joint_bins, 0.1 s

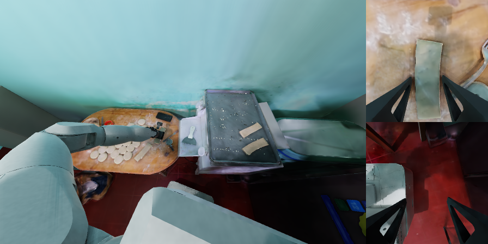R joints 29 -9 -8 47 -2 1 12, 43 -382 -237, 35 0 -94, 0 -100 0, 89. L joints 36 59 -88 -78 96 15 -20, 472 420 13, 35 1 -93, 3 -100 0, 65. Torso joints -149. Base. Head 18 58. Camera 141 73 925, 50 18 -85, 33 -94 -1

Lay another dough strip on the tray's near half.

128 128 128 128 128 128 128 252 128 128 128 128 128 128 128 182 128 128 128 128 128 128
